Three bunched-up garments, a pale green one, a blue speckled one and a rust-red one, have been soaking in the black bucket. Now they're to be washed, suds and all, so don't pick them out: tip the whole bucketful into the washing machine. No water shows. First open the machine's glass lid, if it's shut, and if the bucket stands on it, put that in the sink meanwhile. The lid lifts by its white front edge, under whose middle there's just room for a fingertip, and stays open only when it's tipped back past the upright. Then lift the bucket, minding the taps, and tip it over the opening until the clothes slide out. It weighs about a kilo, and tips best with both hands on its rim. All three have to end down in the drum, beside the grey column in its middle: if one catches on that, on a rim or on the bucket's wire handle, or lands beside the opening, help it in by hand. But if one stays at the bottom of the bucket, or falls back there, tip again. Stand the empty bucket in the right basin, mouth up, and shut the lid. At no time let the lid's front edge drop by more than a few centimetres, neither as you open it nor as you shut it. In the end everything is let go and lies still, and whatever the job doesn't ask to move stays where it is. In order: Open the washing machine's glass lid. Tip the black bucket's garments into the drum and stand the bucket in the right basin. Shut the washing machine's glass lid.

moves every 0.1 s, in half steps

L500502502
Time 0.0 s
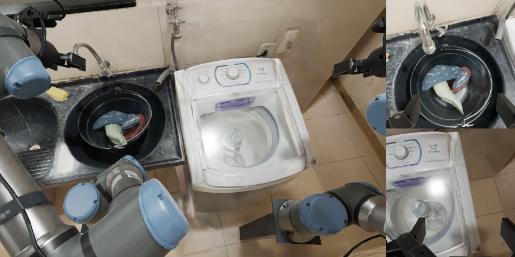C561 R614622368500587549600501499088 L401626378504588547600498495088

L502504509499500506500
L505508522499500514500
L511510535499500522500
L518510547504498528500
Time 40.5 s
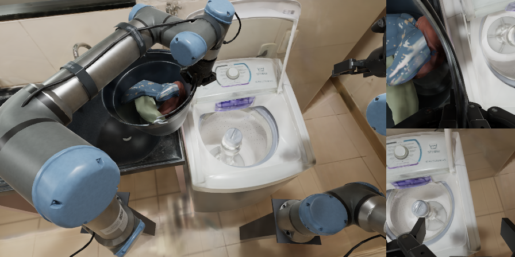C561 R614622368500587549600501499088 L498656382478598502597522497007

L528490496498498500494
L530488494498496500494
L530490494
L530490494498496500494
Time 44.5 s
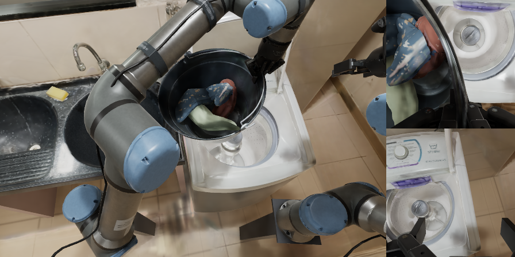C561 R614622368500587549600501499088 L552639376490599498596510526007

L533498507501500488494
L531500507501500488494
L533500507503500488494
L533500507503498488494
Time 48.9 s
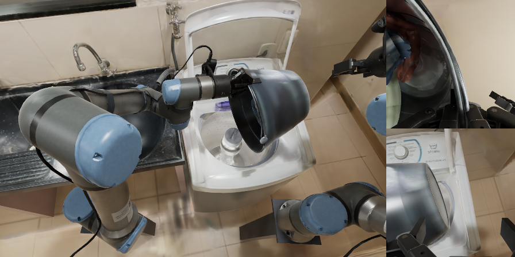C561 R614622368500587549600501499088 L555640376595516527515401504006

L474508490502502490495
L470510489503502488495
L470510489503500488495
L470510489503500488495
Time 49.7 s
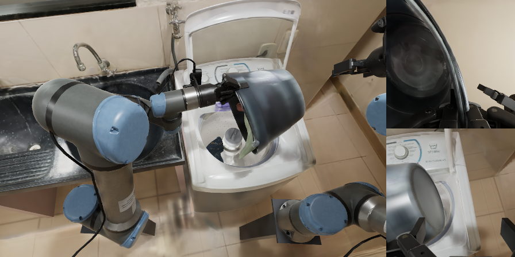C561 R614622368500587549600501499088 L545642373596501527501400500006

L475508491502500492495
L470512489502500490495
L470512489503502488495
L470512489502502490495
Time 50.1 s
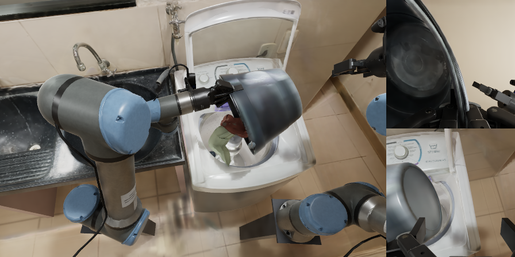C561 R614622368500587549600501499088 L539643372596494527495400498006

L470510489500500490495
L472510490500500490495
L475510492500500492495
L477510493502502492495
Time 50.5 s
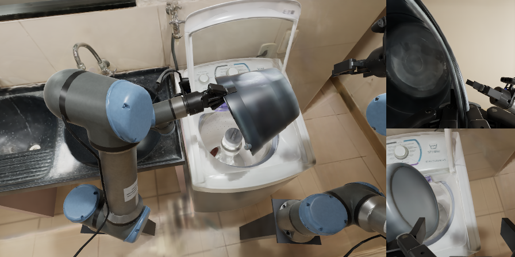C561 R614622368500587549600501499088 L534644370595488527489401497006

L479510491501502494495
L479510493502500492495
L481508494
L483508494501500494495
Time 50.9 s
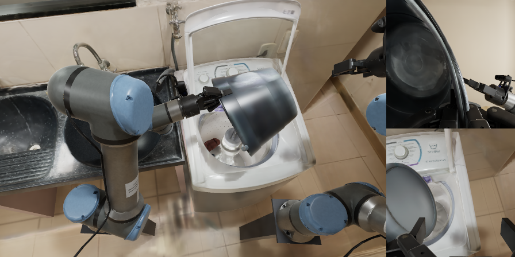C561 R614622368500587549600501499088 L531645369595483527484401495006

L485508495
L487508495501502494495
L487506495
L489506495499500496495
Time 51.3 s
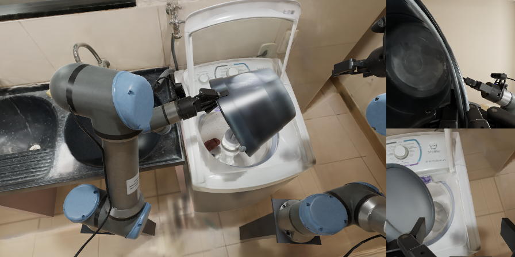C561 R614622368500587549600501499088 L528646368594480527481402494006

L491506496
L493506496499500496495
L492506498
L492506498
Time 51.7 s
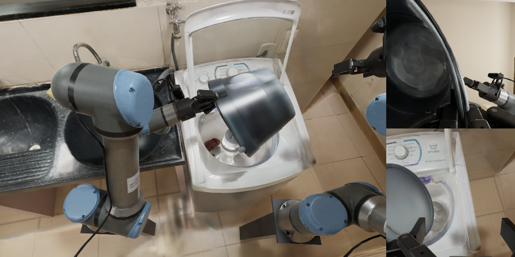C561 R614622368500587549600501499088 L527646368594478527479402494006

L492504498
L493504496500500498495
L495504497
L495504497
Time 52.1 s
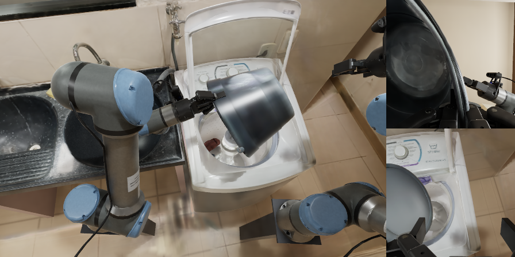C561 R614622368500587549600501499088 L526646367593477527478403493006

L494504499
L495506497500502498495
L495504497
L496504499
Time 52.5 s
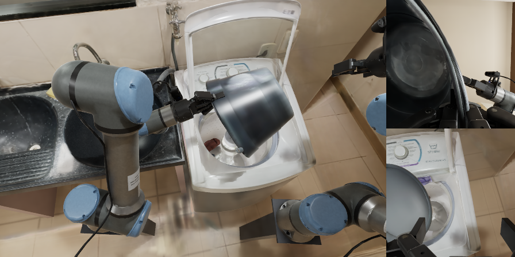C561 R614622368500587549600501499088 L525646367593476526477403493006

L494504499
L495504497498500498495
L495504497
L496504499
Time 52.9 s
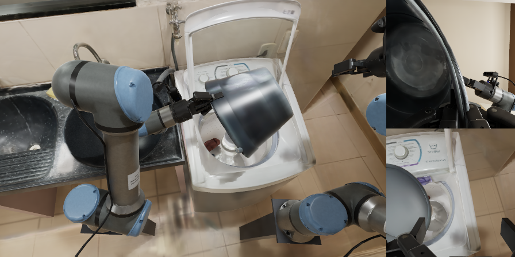C561 R614622368500587549600501499088 L524647367593475527476403493006

L498504500
L498504498
L500504498
L500504498
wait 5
L494490499499498506495
L488480497495494511495
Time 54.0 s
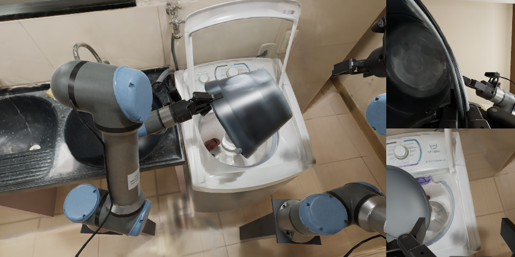C561 R614622368500587549600501499088 L523646367593477527478403494006

L484470497494492517495
L488480497497496512495
L488480497497496512495
L488480497495496513495
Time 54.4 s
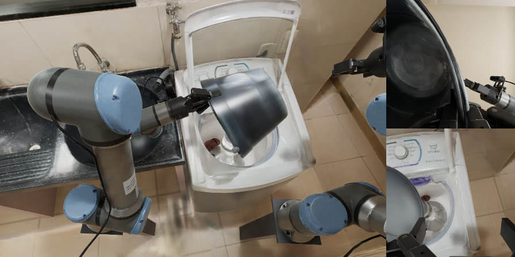C561 R614622368500587549600501499088 L521643366594486531486401497006

L484470497494492517495
L488480497497496512495
L488480497498494510495
L488478497495494513495
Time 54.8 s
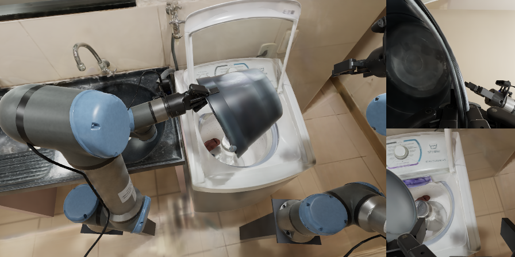C561 R614622368500587549600501499088 L519639366594495535495400500006

L485468495494492517495
L488478497495496511495
L488480497496496509495
L488480497495496513495
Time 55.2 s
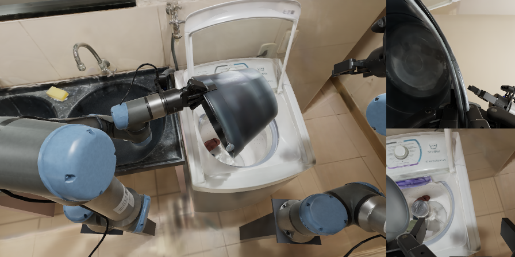C561 R614622368500587549600501499088 L516635366592505538503400504006

L485470495496494518495
L488480497497496512495
L488480497497496512495
L486478497495496513495
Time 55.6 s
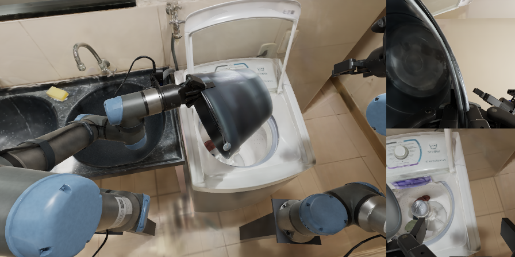C561 R614622368500587549600501499088 L514631365590514540512401507006

L485470495496494518495
L484470497494496519495
L485470495495498521495
L487474495496500518495
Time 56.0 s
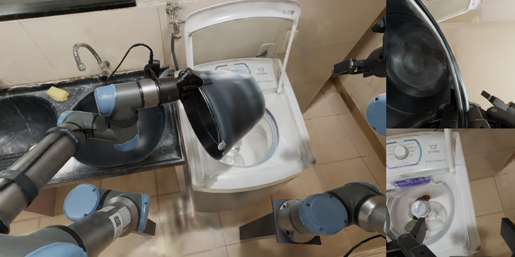C561 R614622368500587549600501499088 L511627364587527541524404512006

L485476495496502518495
L484476497495504521495
L481472492496508526495
L483476494496510528495
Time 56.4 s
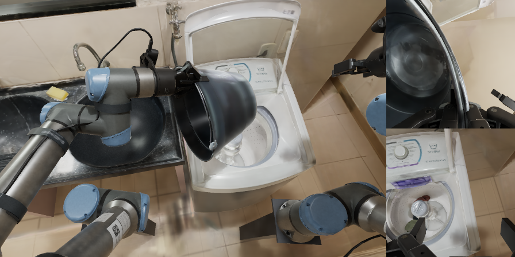C561 R614622368500587549600501499088 L508623363583541537538409514006

L483478492494512527495
L485476495494512527495
L486476491494514527495
L485476493496514528495
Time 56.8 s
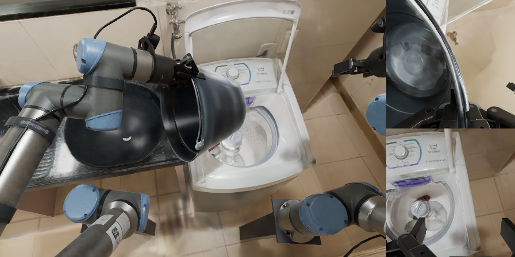C561 R614622368500587549600501499088 L505620362577557529555418514006

L483478492496514528495
L483480492494512525495
L483480492494512525495
L485478493494512525495
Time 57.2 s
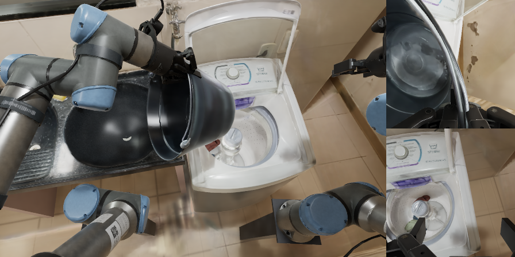C561 R614622368500587549600501499088 L502616361568570520569429512006

L485478493494512527495
L483478492494512527495
L483480494494512527495
L483478494494514527495
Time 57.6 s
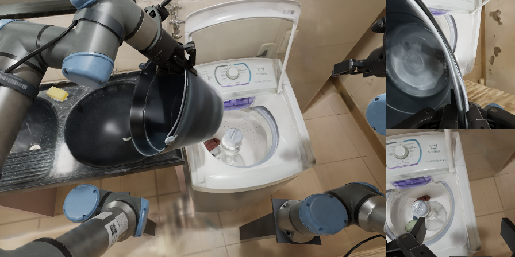C561 R614622368500587549600501499088 L499613360556582512582443509006

L485478493494514527495
L483478492494514527495
L483480492494512525495
L483480494494512525495
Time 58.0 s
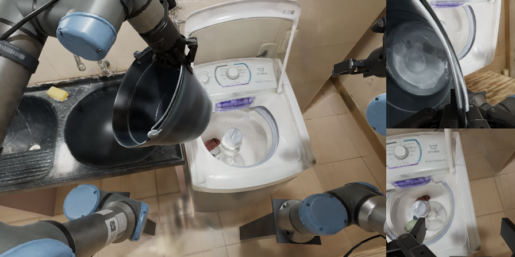C561 R614622368500587549600501499088 L496609359542591504591458504006

L483478494494512527495
L483478494496512528495
L491486496498508518495
L497494497499504506495
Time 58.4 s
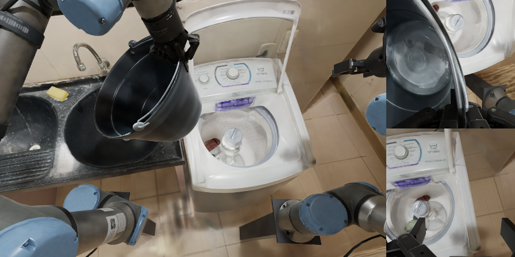C561 R614622368500587549600501499088 L493607358528596500596472499006

hold
hold
hold
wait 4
L495514511502498502495
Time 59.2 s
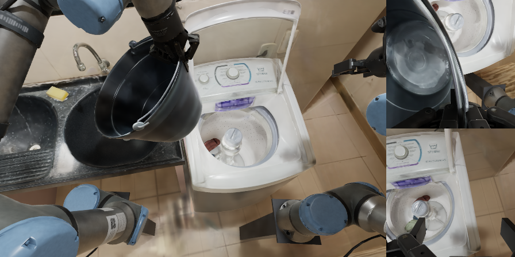C561 R614622368500587549600501499088 L493606358529596499596471499006

L480554543502496509495
L456614587502494519495
L427672619500492529495
L400716630500490537495
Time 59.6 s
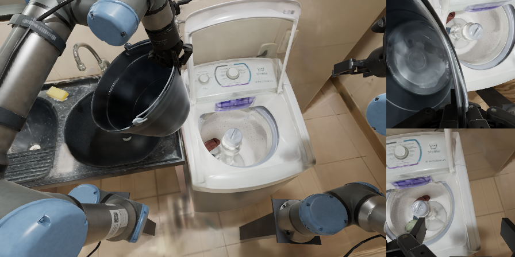C561 R614622368500587549600501499088 L484629374516599502599484502006

L372744617499488541495
L352758595499490543495
L337754561496490544495
L337738526495492542495
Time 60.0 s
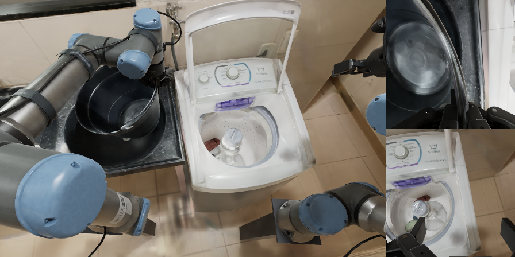C561 R614622368500587549600501499088 L457675390489599501599511509006

L346706493493492540495
L367668473493494533495
L397622467494494527495
L434574473497496516495
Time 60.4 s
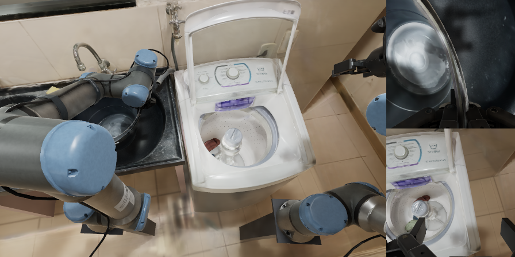C561 R614622368500587549600501499088 L435704386470595497594530512006

L470532485498498508495
L491508494
hold
hold
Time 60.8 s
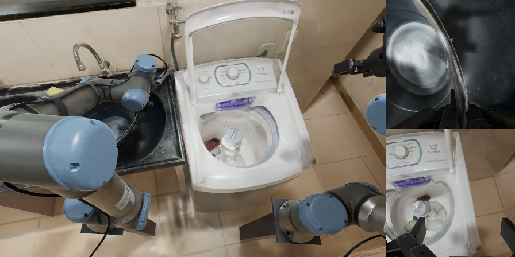C561 R614622368500587549600501499088 L432706385468595496594532513006

hold
L504512501498502500495
L510524500498504498495
L514532503500506498495
L512532501500506498495
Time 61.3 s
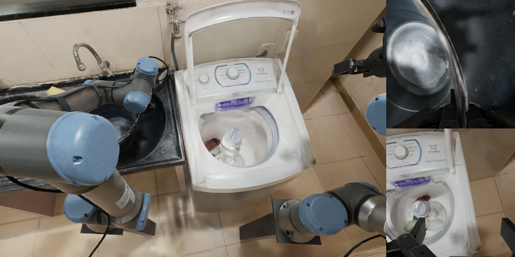C561 R614622368500587549600501499088 L434710385469595497594532510006

L512530501500506498495
L512530501498506498495
L510524500
L510524502500504498495
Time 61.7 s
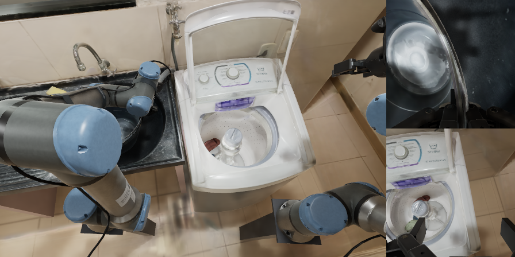C561 R614622368500587549600501499088 L436715386469595497595531507006

L510526502
L514532503500506498495
L512532503498506498495
L512532503498506498495
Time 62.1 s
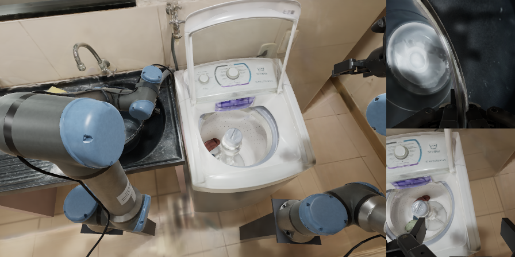C561 R614622368500587549600501499088 L438720387471596499595529504006

L512532503500504498495
L510522502
L507522506500504498495
L506524510500504500495
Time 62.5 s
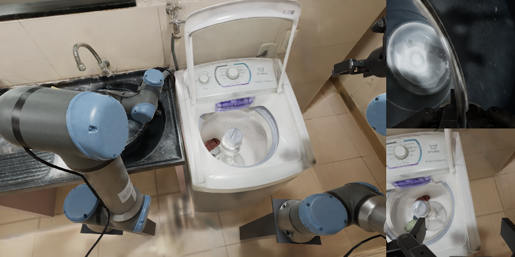C561 R614622368500587549600501499088 L439724387471596499596529502006

L507530516500506500495
L505528515
L504528517500506500495
L505528515
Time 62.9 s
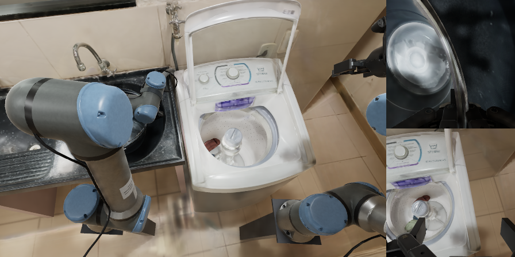C561 R614622368500587549600501499088 L440730390471596500596529499006

L504520511
L503512507
L502510502
L500508500500502500540
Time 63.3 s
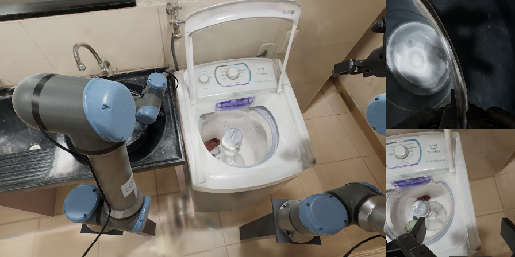C561 R614622368500587549600501499088 L441732391471596501596529499006

L500504500500502498540
L500502498500502500540
L500500500500500500537
L500500498500500500524
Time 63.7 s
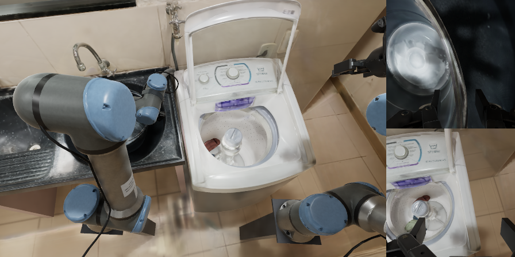C561 R614622368500587549600501499088 L441733391471596501596529498049

L500502500500500500511
hold
hold
hold
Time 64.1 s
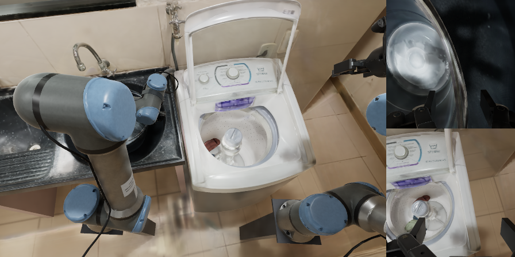C561 R614622368500587549600501499088 L441733391471596501596529498055

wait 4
L504488499
L508476500
L510466500
L508466502
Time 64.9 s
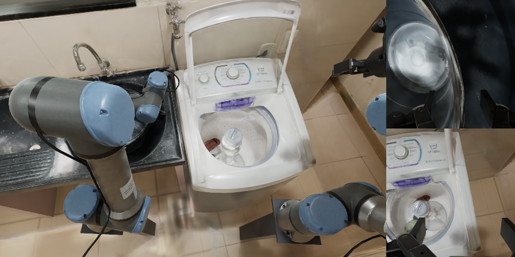C561 R614622368500587549600501499088 L442729391471596501596529498055

L508466500
L508472502
L508472500
L508472500
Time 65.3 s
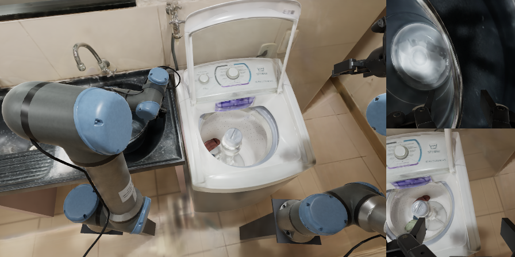C561 R614622368500587549600501499088 L443724391471596501596529498055

L510466500
L510468502
L510466502
L508474500
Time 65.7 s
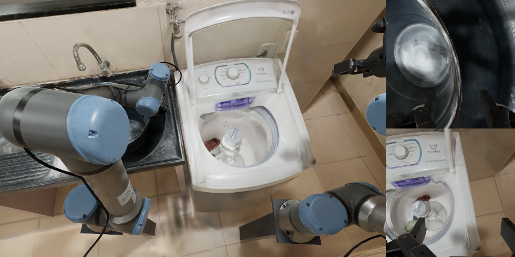C561 R614622368500587549600501499088 L445718391471596501596529498055

L504484499
L502494500
hold
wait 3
L513480517503504495500
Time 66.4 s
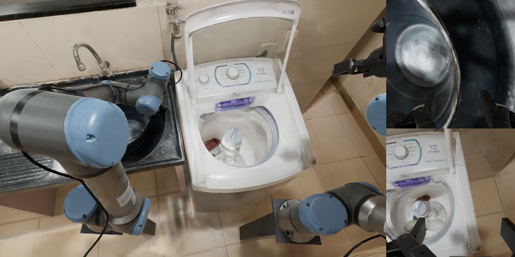C561 R614622368500587549600501499088 L446717391471596501596529498055

L546426559513518487500
L593344610526538475500
L634258638539558470500
L595322590529542480500
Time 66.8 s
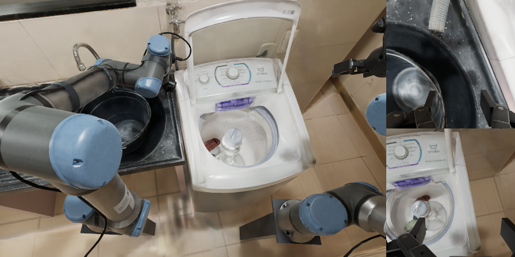C561 R614622368500587549600501499088 L462687410488597523596517478055

L603286574535546481500
L612238557541554480500
L596266548536548483500
L579286513536544487500
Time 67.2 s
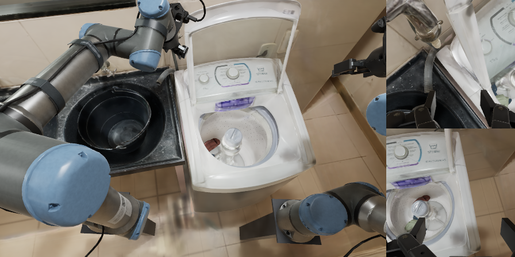C561 R614622368500587549600501499088 L480647419509589544587514454055

L568300497533540491500
L569294493535538491500
L530410492515516497500
L507482497
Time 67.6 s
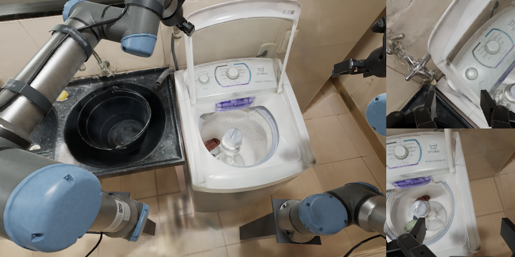C561 R614622368500587549600501499088 L489619418521581555579519441055

hold
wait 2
L507498506500504502500
L523488526501512504500
L548478551502526509500
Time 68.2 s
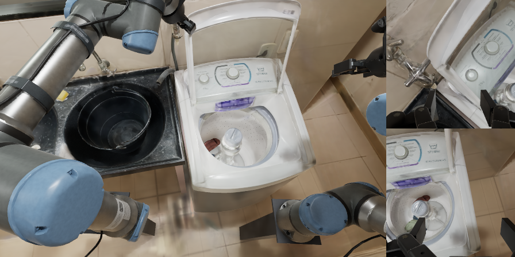C561 R614622368500587549600501499088 L492618421522581555575521438055

L574470575501536513500
L595472588502546517500
L608476595504550517500
L614486595506554518500
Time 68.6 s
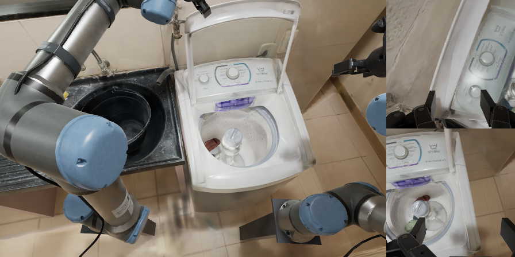C561 R614622368500587549600501499088 L509613437529582549552529420055

L614496588505554515500
L608506577505552513500
L595512562506544511500
L574514545506534510500
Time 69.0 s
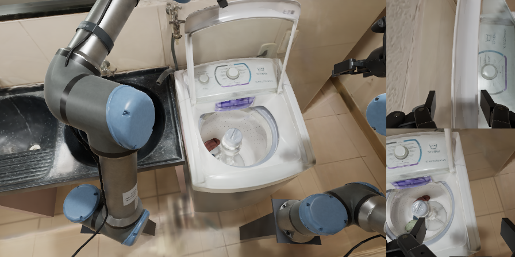C561 R614622368500587549600501499088 L527613451537583542523536409055

L547512527503520507500
L520508511502510502500
L508504502
hold
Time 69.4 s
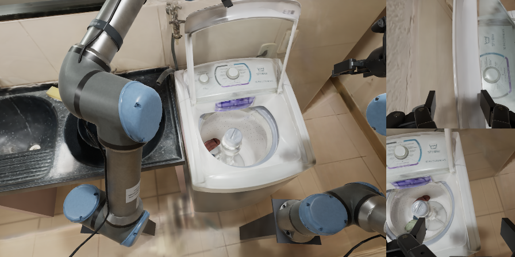C561 R614622368500587549600501499088 L531614453538583541516537409055

hold
hold
L503510503496500499500
L507522506492500498500
L510532508488500497500
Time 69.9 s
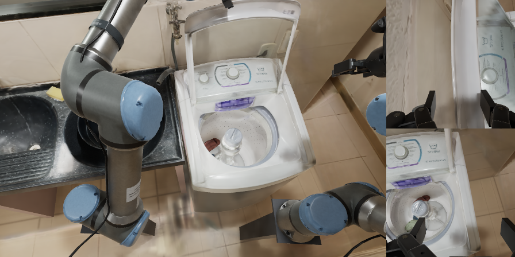C561 R614622368500587549600501499088 L532616454539584538516535408055

L508534510488500499500
L508532510488500499500
L508534510488500499500
L508530510488498497500
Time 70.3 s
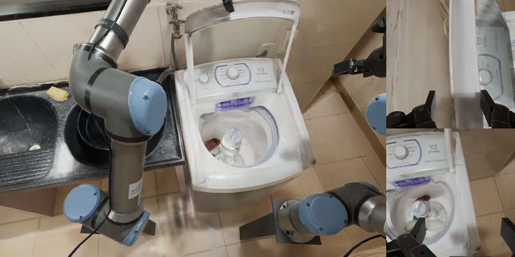C561 R614622368500587549600501499088 L534622455539586532516528405055

L511526498489500495500
L511522486488500491500
L513522480488502491500
L508508475495500495485
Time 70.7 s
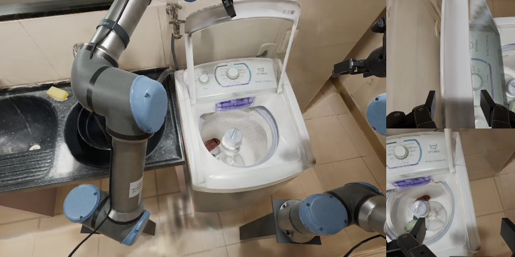C561 R614622368500587549600501499088 L536626453543587525517520403055

L504496472502500498485
L503490468504500501486
L505490468504500501500
L505490468
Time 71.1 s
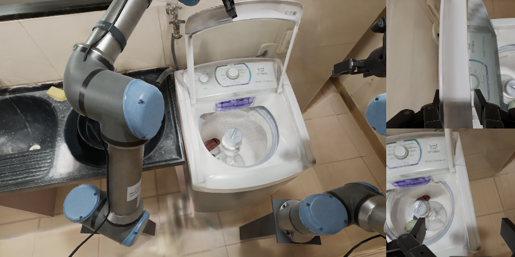C561 R614622368500587549600501499088 L537624448543586528517522404041

L505490468504500501500
L505488468504500501500
L504490472506500501500
L504490470
